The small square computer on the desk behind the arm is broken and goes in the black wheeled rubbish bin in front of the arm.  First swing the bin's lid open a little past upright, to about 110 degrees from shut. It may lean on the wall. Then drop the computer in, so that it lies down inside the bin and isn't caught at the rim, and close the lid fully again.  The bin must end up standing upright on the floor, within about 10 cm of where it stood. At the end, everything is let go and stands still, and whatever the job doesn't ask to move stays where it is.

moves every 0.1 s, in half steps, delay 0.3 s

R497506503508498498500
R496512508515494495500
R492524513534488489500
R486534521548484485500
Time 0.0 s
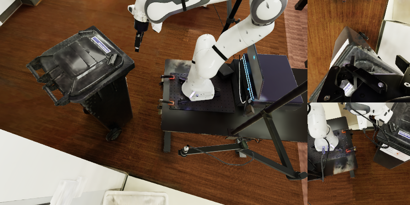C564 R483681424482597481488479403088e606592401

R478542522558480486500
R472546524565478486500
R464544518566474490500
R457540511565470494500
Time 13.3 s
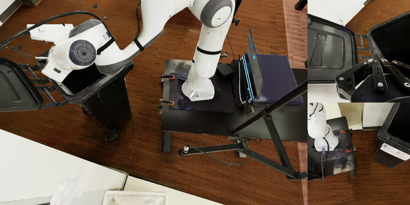C564 R399638369433560544574545551000e549588392

R613592645442562508500
R615594644442564508500
R618596641442566510500
R619598638440566511500
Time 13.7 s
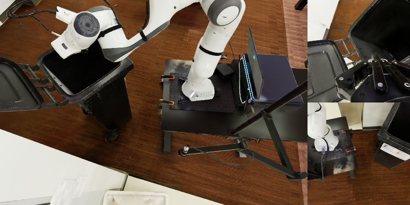C564 R409650391446574539583555511000e559586393

R623600635443568512500
R623602631443568512500
R628602625445570513500
R628604619445572513500
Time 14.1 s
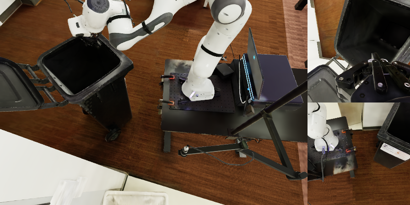C564 R420663413455584529578553467000e565585395

R630604612448574514500
R633604607450574514500
R635604600452576515500
R637602593454578515500
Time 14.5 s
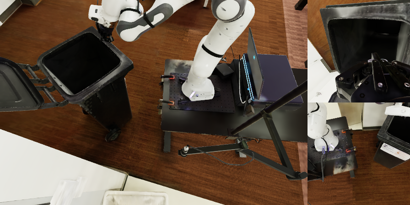C564 R433677436458589518557541429000e569585398

R638602584456578514500
R638604578458580513500
R637604570461580510500
R637606561465580509500
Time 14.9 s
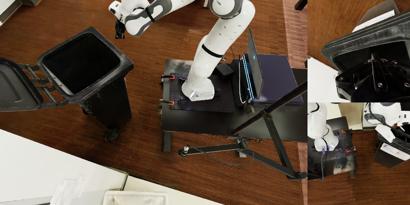C564 R449691456457589512521523405000e570585401

R636606553468582506500
R637604547470582503500
R640602539471584503500
R643598534475586500500
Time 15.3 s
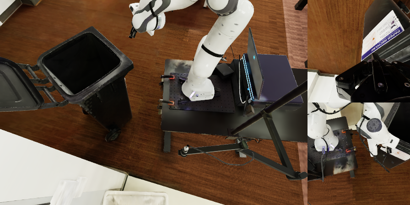C564 R468705472456589514479504402000e570585405

R646594525478586497500
R651592519479586494500
R654588510481588493500
R656584503482590491500
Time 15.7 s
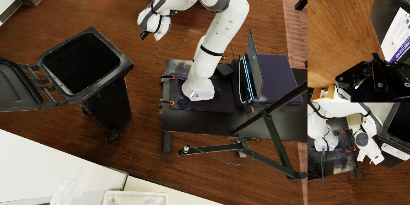C564 R488719483461590520439491421000e566586409

R662580495484590488500
R666576487488590487500
R669570478489590485500
R673566470491590484500
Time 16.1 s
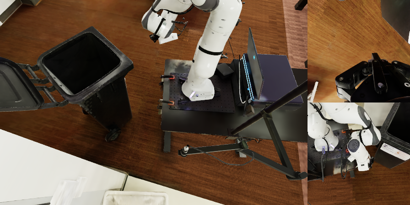C564 R510731489474593527411487457000e558587413

R677558463494592481500
R682552457496592480500
R680542447499592477500
R682536438501592477500
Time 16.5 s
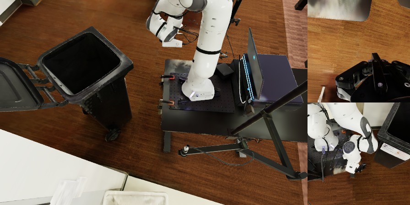C564 R535741489496595530400493507000e548591416

R679526429502590474500
R676520421504590473500
R669510417508588472500
R663504417510586472500
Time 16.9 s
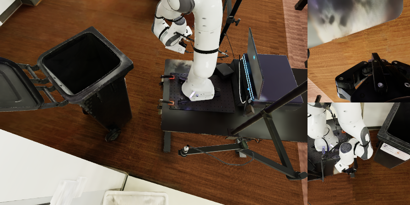C564 R557746484516594529411502545000e541595420

R654496409514584470500
R649490402516582470500e452548534
R643484394516580470500
R639478391518578469500
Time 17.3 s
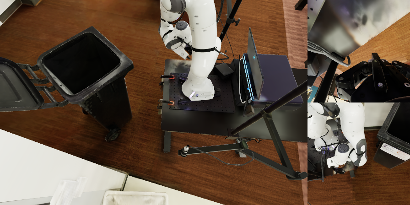C564 R581748474539590520439509579000e535600427

R630476387518576471500
R623476384516574472500
R609480381517572476500
R597482383518570477500e491542545
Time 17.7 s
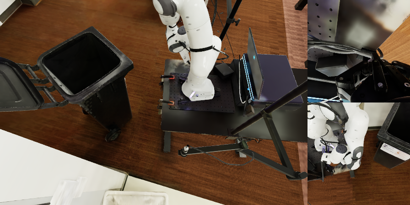C564 R599748461556582508476507597000e528608433

R583486392520570483500
R571494400521568487500
R558500417525566492500e523520547
R546504433528564495500
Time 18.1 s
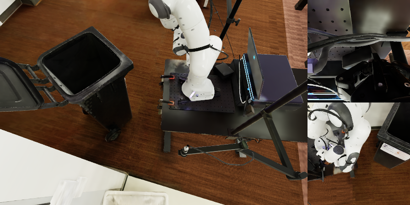C564 R613746447566575494510499599000e524615439

R531502452520546498500
R519498467513530500500
R510494472506518500500
R504492473504512501500
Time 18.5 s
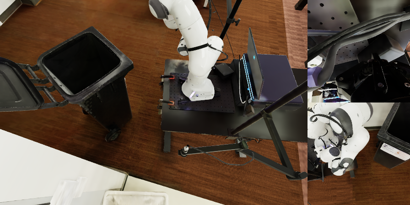C564 R621747438566573483539486591000e524620444

R502492472503510501500
R504492472501508502500
R504492473501506502500
R501492477
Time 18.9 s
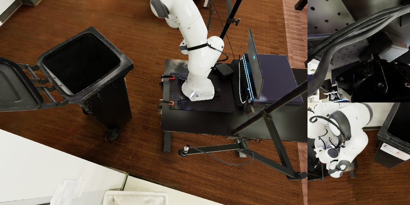C564 R622748437566573482545482587000e526621447

R500496485
R496498493
R494498500
R493498504
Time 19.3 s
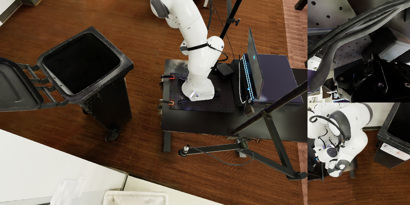C564 R623747434566573480547481586000e526621447

R495498506
R499498504
hold
R504498501
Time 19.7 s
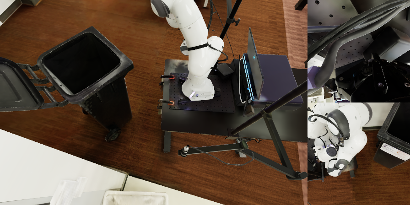C564 R622747434564574480548481586000e527619446

R504498501
hold
hold
hold
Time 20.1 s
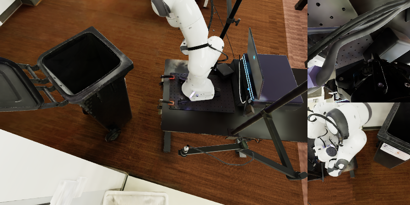C564 R622747434564574480548481586000e527619446

R504512492499504503500
R504524486498506507500
R508540479499510511500
R509556474500510515500
R514554479502510514500
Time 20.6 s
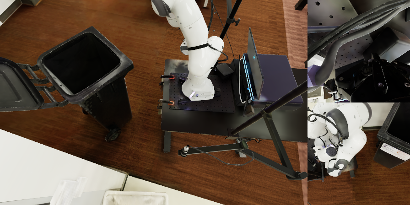C564 R622747434564575480548482586000e528619447

R520550483501508510500
R527538498504504507500
R529528512509502501500
R532520528512502498500
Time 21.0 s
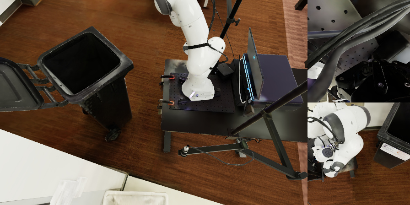C564 R623753431557579478555484582000e531620451

R530514537516500497500e472534505
R527510544518498496500
R526510550522496495500
R526510557522492495500
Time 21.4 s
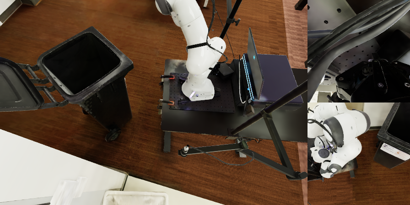C564 R626756431554582479558482579000e532622453

R529510566525490494500
R532510576525486494500
R537510583527482493500
R540510592526478496500e423570476
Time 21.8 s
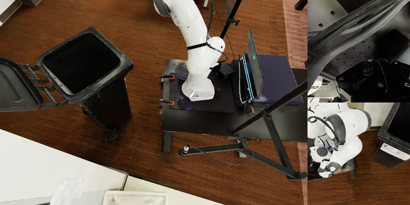C564 R627756432552584484560477577000e529622451

R544506593526478496500
R500500500500500500500
R500500500500500500500
R498504501
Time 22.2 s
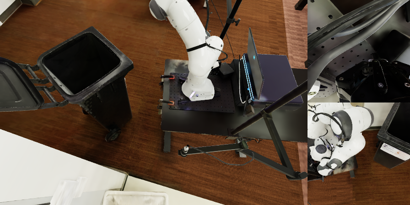C564 R626757434552585491558472576000e524624448

R499504503
R501504502
R512504524502502493500
R522506543504506486500
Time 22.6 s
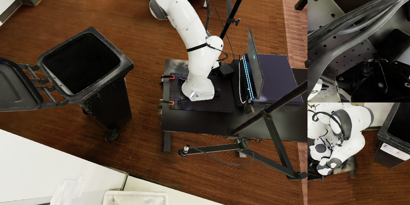C564 R626757433551585491559473576000e525623447

R529504558505508484500
R535502562505510482500
R538500559508508485500
R542500560512508486500e485544519
R547498556515506487500e477548514
R554496558517504488500
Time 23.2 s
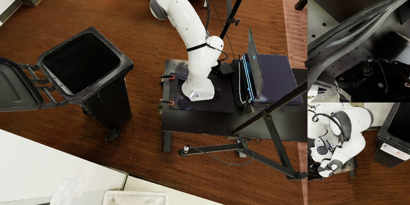C564 R626757437553584491560470574000e525624448

R500500500500500500500
hold
R494502494
R494502494
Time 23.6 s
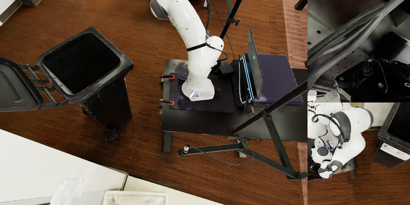C564 R626757438554584491562468571000e526624449

R526496523504500492500
R557494555510498486500
R566494561514498485500
R574494567519498486500
R580494567522496485500
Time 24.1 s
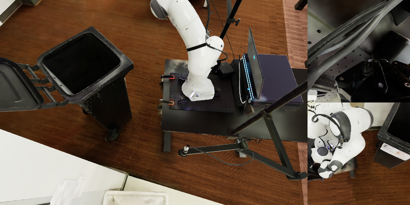C564 R627757438554584491562468571000e526624449

R500500500500500500500
hold
R492500496
R492500496
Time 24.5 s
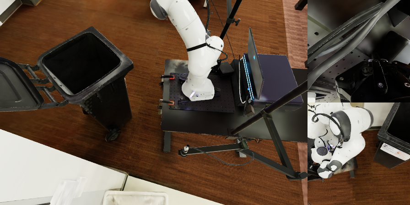C564 R627757439553585493563466570000e525624449

R492500496
R491500497
R491500499
R492500501
R494500502
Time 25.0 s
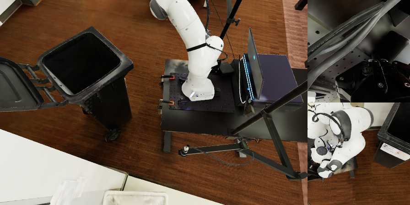C564 R627757439553585493563467571000e525623448

R497500503
R499500504
R499500504
R499500504
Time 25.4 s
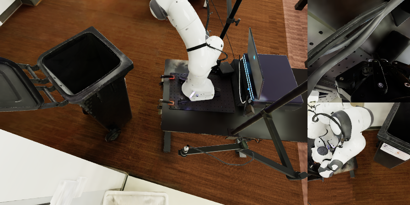C564 R626757438553584492563467570000e525623448

R522492531505500494500
R545486557509502489500
R552486565511502488500
R553488563513502489500
R500500500500500500500
R500500500500500500500
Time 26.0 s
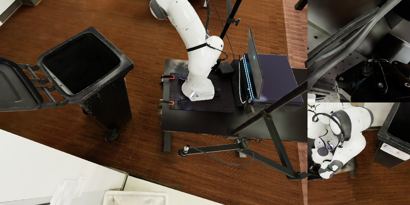C564 R626756441554584493563465570000e525623448

R499500490
R499500492
R499500492
R499500492
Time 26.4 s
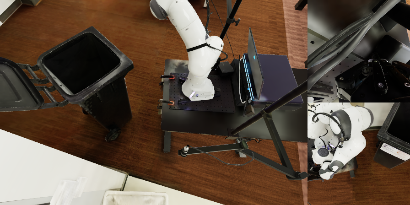C564 R626756443554584494563464569000e525623448

R495500478498506501500
R491498465499510503500
R490498442498516501500
R490496423498520501500
R499494410497524499500
R508492405497524497500
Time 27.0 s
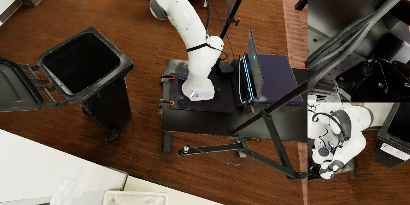C564 R626756441554584493564464568000e525623448

R526492416499524492500e490528514
R543494430501522489500e481548521
R560500452504514486500
R574506468503506484500
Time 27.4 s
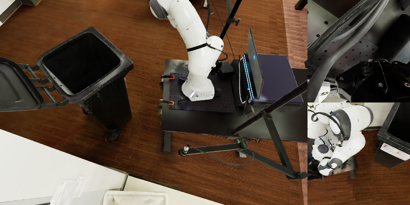C564 R626754430555582486570464562000e525623447

R575508485501496485500
R571508500501490485500
R557508515500484487500
R545506530500478487500
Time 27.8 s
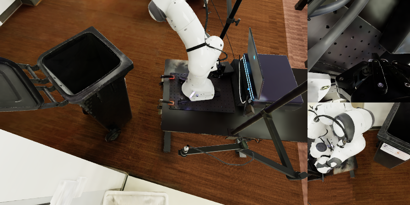C564 R631753423557580483572460556000e522628449

R532506536503480491500e438582471
R526506536504484492500e447568473
R521508533505490494500
R518508530505492496500
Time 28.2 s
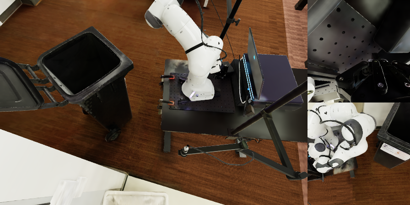C564 R637754423561577485567458561000e517637449

R518512549503486495500
R520516576503476495500
R519520595498466492500
R519522607494458489500e440602450
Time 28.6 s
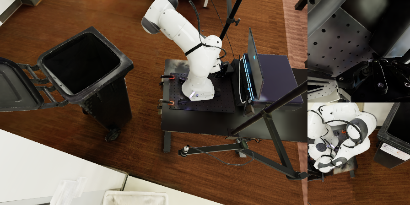C564 R637754426564576489563456564000e512642446

R519524612493454490500e438608444
R518524610493454492500
R521518600495460491500
R523512587498464492500
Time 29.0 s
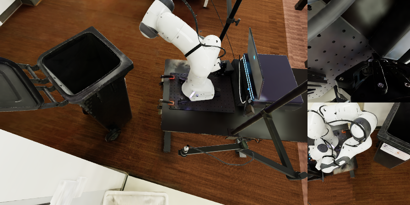C564 R638754433567574494555457572000e507647442

R521510579498468494500
R518510576499472498500
R517508568501478497500
R515508560504482499500e486558477
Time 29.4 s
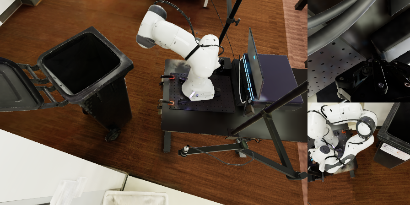C564 R638756441569572502541458581000e501655435

R515508533500488500500e488546483
R514508506498492501500
R514508504
R514506504
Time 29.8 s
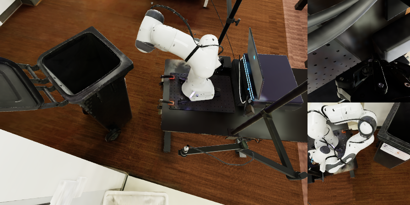C564 R639756444570571505536459584000e499659432

R514504504
R514502504
R514502504
R514502504
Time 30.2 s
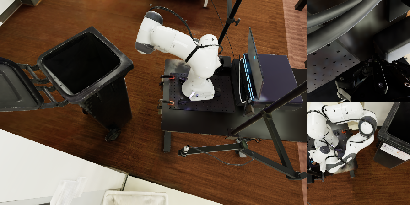C564 R639756444570572506534460585000e499661431

R514500504
R511498503
R508498504
R503498503
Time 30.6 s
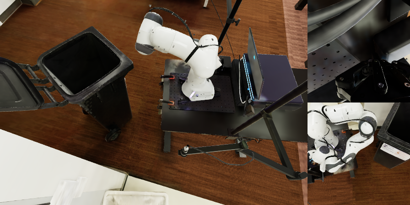C564 R640757444569572506534460585000e498662430

R501498504
R501498504
R501498504
R501498504
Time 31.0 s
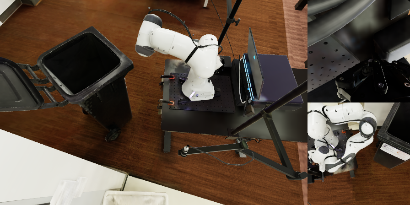C564 R641757444569572506533460586000e498664430

R501498504
R501498504
R501498504
R501498504
R501498504
R493492492506512498500
R484484482511522496500
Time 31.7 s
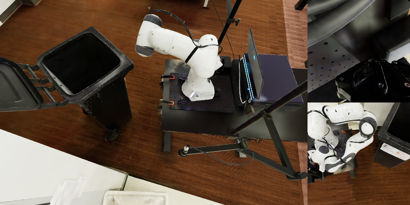C564 R641757444569572506533460585000e498664430

R464472478520532496500
R437468474523536499500
R405468478523536505500
R383468481521534512500
R362472495518528524500
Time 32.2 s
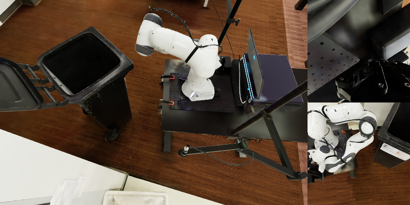C564 R641753444573568506538452579000e498660430

R351474507516522531500
R347480526513512540500e612272475
R345484541509504548500
R352490557505496555500
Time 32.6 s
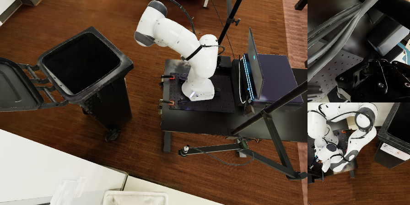C564 R628749445573568505548444567000e502642429

R360494568502488560500
R374498580501482563500
R383500587502476565500
R394502596503470564500
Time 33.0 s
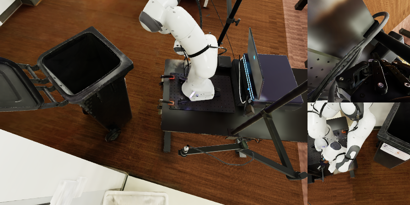C564 R609748454559580510559449562000e514618425

R404500606506466565500
R415494609509464560500
R424490610511462555500
R431486608511462549500
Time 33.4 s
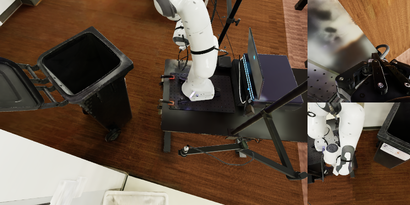C564 R593749467534592517562464569000e532602426

R439484605509462541500
R449486596503462537514
R457488589498464532510
R474494577488466529517
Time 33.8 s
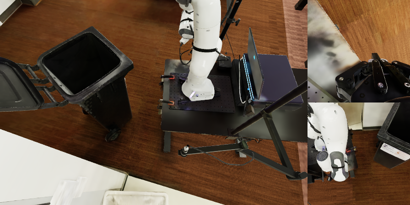C564 R584751482507597524556477580000e550594429

R488496569483468524508
R511502555472470517518
R529508545464472511510
R550514530455472504517
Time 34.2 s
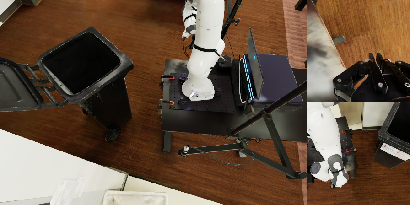C564 R579750495487597520542487590016e556594431

R565520519447472498510
R585524504439472494518
R599526494432474490510
R614526483426474486518
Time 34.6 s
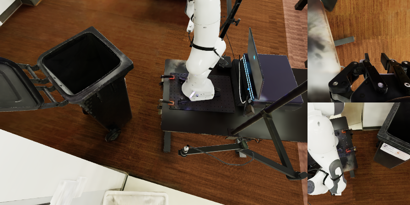C564 R582750500477597501527506596036e556597438

R624526475422474485509
R631526469417474484518
R633526464415474485510
R633528462414474487508e551672616
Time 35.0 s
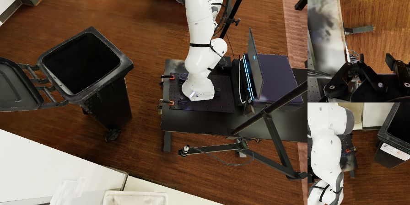C564 R595752498481593467514535592056e551609452

R632528460415474489500e569680604
R626528462415474491500
R623524465418474492500
R612522471419472496500
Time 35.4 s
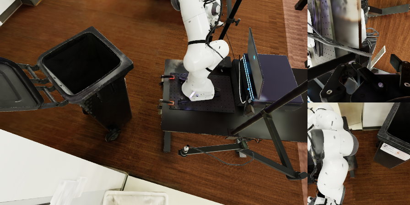C564 R613753490493573432506568573071e553630468

R601520474420472500500
R582518482425474501500
R568516491427474502500
R547512504451482503500
